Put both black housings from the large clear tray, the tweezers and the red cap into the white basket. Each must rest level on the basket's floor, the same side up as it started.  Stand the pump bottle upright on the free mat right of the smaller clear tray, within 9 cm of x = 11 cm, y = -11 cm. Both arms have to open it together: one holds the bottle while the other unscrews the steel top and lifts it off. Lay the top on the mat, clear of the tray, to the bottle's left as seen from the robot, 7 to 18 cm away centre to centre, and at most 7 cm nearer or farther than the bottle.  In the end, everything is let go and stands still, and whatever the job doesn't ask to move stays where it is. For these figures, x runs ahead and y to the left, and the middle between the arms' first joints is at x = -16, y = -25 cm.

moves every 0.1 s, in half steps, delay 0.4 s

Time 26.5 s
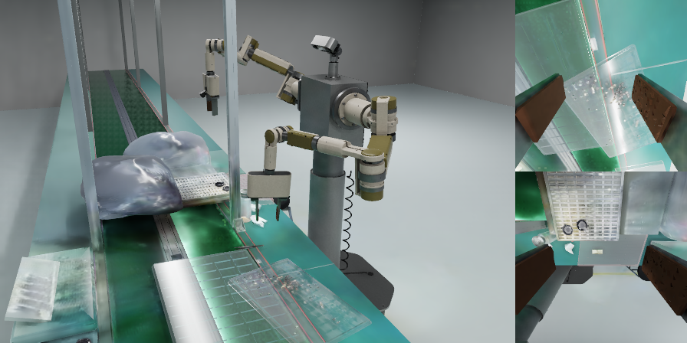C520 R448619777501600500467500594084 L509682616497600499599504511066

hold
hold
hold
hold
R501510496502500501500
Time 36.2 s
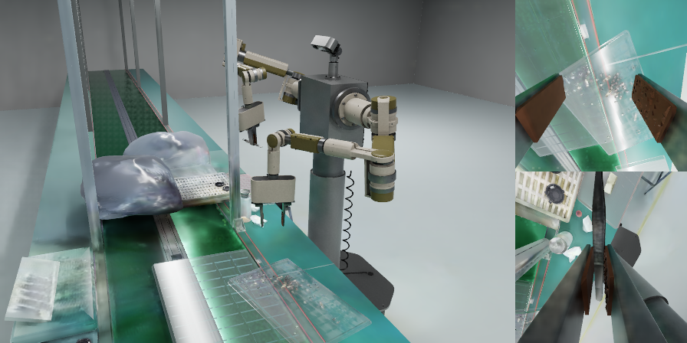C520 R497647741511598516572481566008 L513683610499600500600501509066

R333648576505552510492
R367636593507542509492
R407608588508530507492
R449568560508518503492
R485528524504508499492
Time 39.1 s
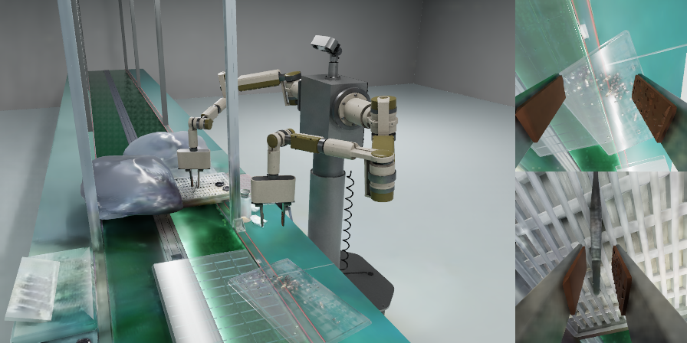C520 R428701751499600500600501499024 L513683610499600500600501509066

R574438460492518512500
R575438461488518511500
R566444470488516509500
R559448477491512507500
R532470488494506504500
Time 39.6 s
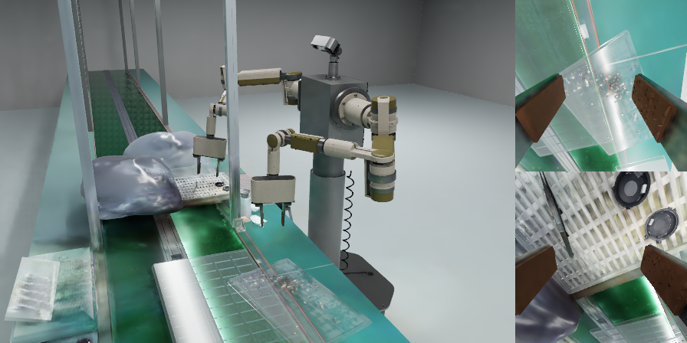C520 R444685744490600498598509481082 L513683610499600500600501509066

R505492498
hold
hold
hold
R528528476499500496500
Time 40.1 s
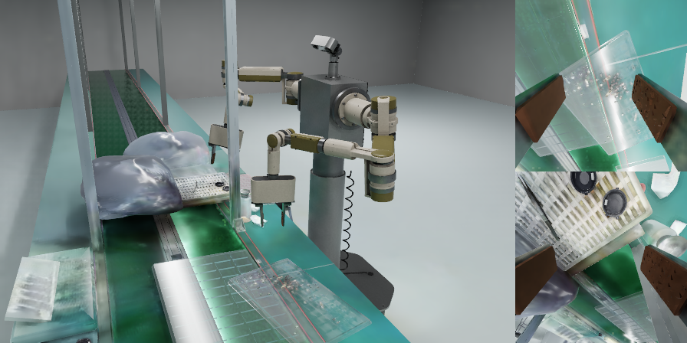C520 R460671736482598491594514468082 L513683610499600500600501509066

R598584429494502487500
R660616396490502480500
R647590416492500480500
R570538463495500490500
R517508493
hold
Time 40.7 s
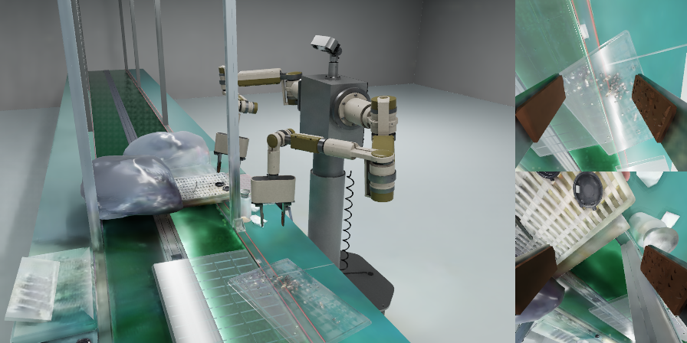C520 R472682727487598488593508465082 L513683610499600500600501509066

hold
hold
R499510502503500499486
R501520504503500499486
R501524503503500499500
R503526503505500498500
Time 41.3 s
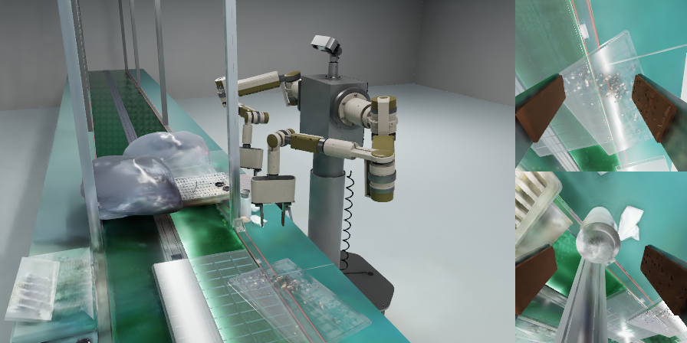C520 R486691719494599485594500465082 L513683610499600500600501509066

R503524503
R503524503503500499500
R503522503
R504520501503498499500
R501516503
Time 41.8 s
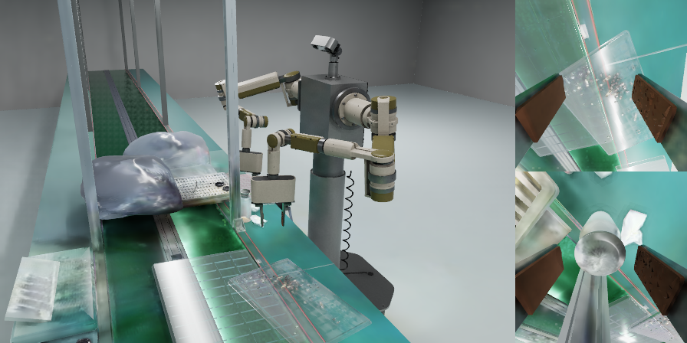C520 R486696719495599488593500464069 L513683610499600500600501509066

R502510501
R502504501500500500460
R500502500500500500460
R500500500500500500477
R500500500500500500477
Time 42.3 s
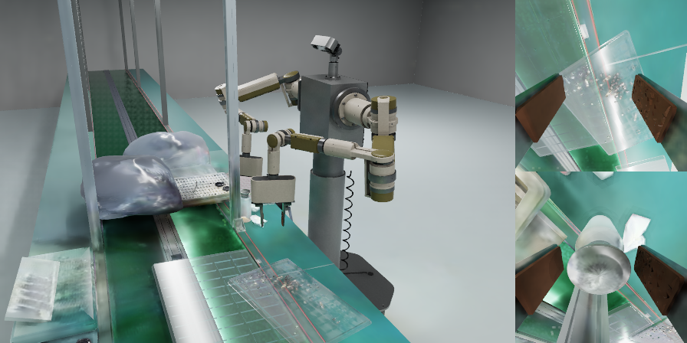C520 R487701720496599490594500465069 L513683610499600500600501509066

R500500500500500500477
R505478504504498501490
R510454508505498504490
R532446499510490514490
R553446493516482521490
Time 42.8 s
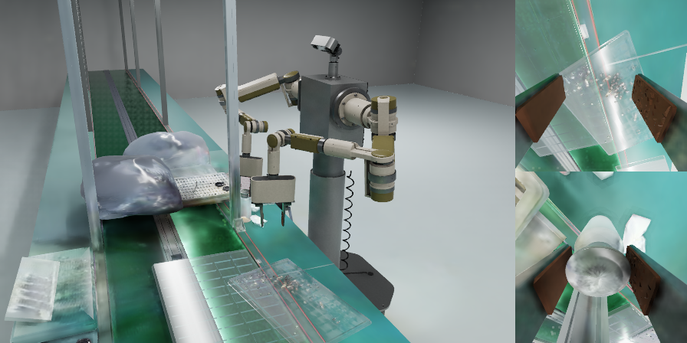C520 R487701720496599490594500465048 L513683610499600500600501509066

R566444468512478513490
R567442448510478508490
R559446447508480503490
R553452453505482498490
R526472475503490499490
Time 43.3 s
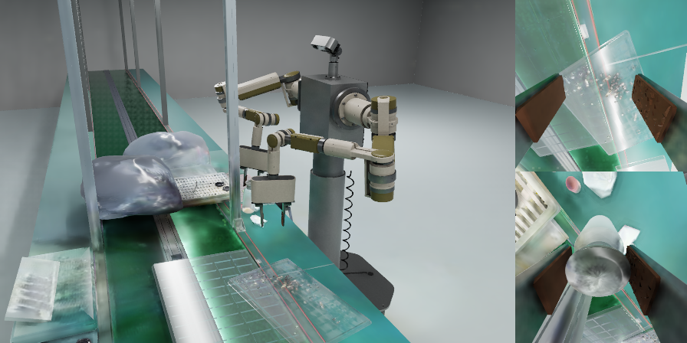C520 R495690720487599499596513474048 L513683610499600500600501509066

R503492492
hold
hold
hold
R507510479499496497490
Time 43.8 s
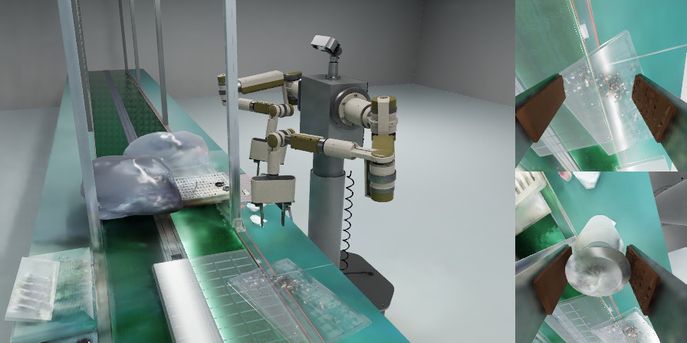C520 R507679711486599502598515488048 L513683610499600500600501509066

R523538430493488489490
R542566383487480483490
R550582367485476482490
R552576385489478483490
R539550427493486489490
R518520473497496497490
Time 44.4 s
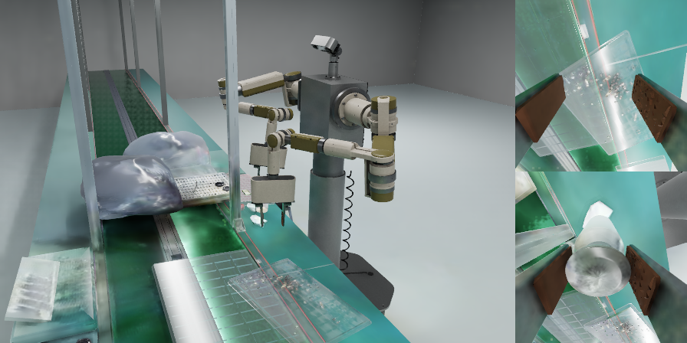C520 R509685700490599498599510495048 L513683610499600500600501509066

R503504497
hold
hold
hold
R500508500
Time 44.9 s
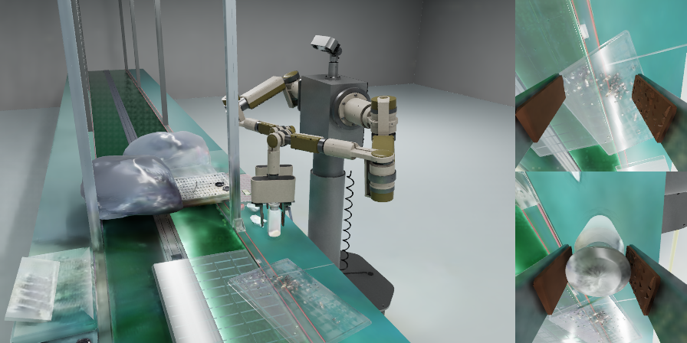C520 R518698679501599490600500508048 L513683610499600500600501509066

R501518498
R502518501
R501514503
R500508500500500500529
R500502500500500500529
R502500501500500500515
hold
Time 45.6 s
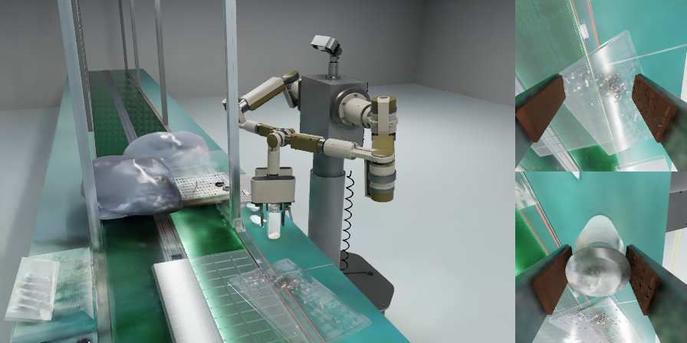C520 R517700679500599489600501507048 L513683610499600500600501509066

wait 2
R501512498484496497508
R501522496470494494508
R497528503469496493500
R499528504468496495500
R500530506468494495500
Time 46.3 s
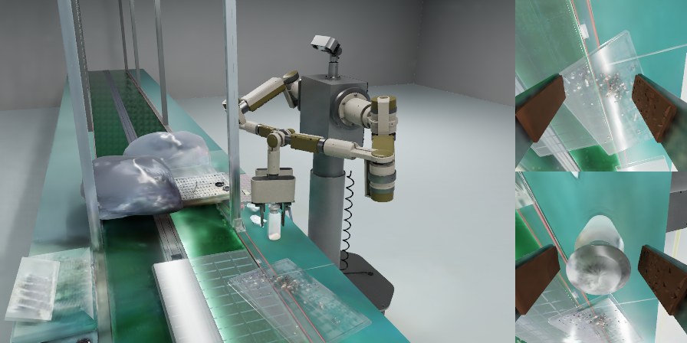C520 R518701679501599486600500508079 L513683610499600500600501509066

R501528504469494493500
R497520508484498497500
R497518508486498497500
R503516499476496496500
R499520504480498495500
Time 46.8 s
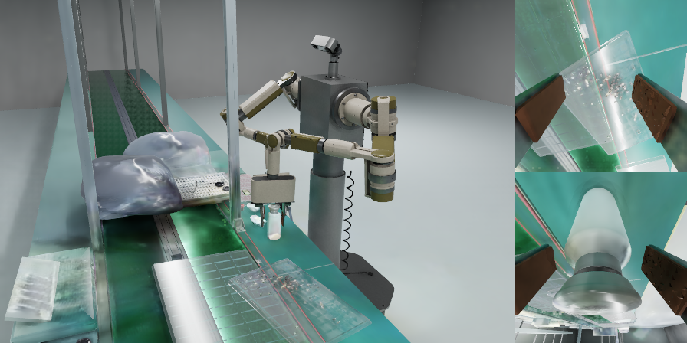C520 R518706677507591459599499514083 L513683610499600500600501509066

R498520506484498497500
R499516502482498498500
R499518504484498497500
R501516504486498497500
R501512503486498497500
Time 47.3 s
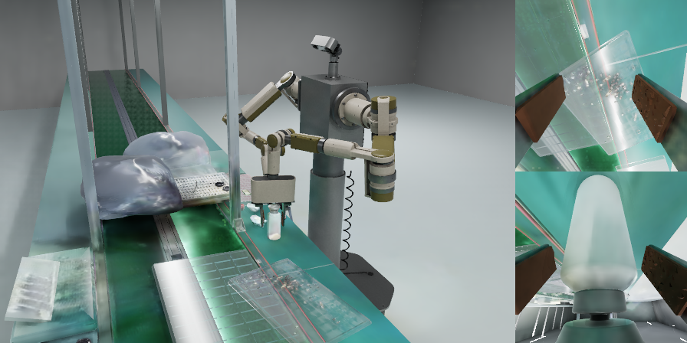C520 R518711677512579440598498518083 L513683610499600500600501509066

R501512503488498498500
R499512502490498499500
R499510502491498497500
R500508500491498497500
R499508502492498499500
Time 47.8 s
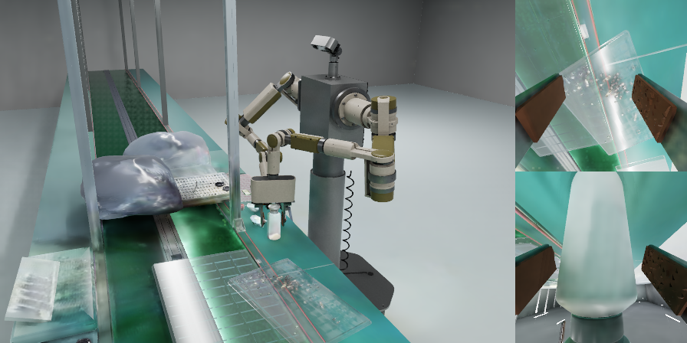C520 R519714676516568429598499521083 L513683610499600500600501509066

R499506502
R499506502496500499500
R502506501492500497500
R502508501494500500500
R500506500494498500500
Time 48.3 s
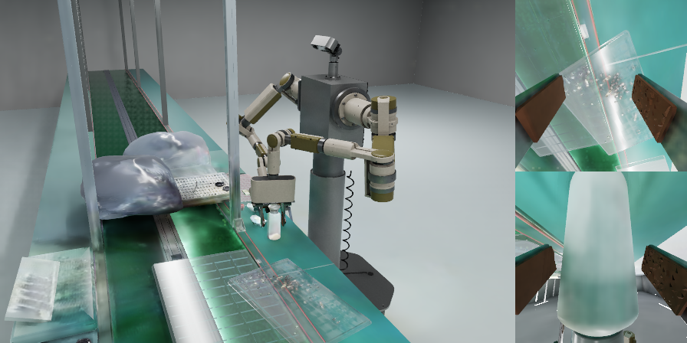C520 R518716676519561423597499523083 L513683610499600500600501509066

R500504500494498498500
R499504502494500498500
R500506500494500500500
R500508500494498498500
R502506501494498498500
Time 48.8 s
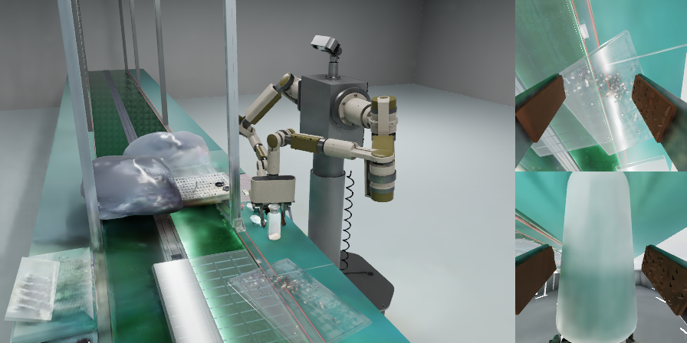C520 R518717676520556420597500524083 L513683610499600500600501509066

R499504502494500500500
R499506502
R500504500498500499460
R502500501498500499460
R502500501500500500473
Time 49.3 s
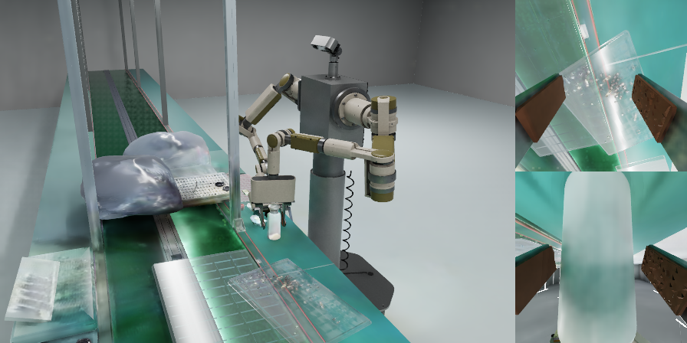C520 R519718676522551417597500525083 L513683610499600500600501509066

R500500500500500500480
R500500500500500500480
R500500500500500500480
hold
hold
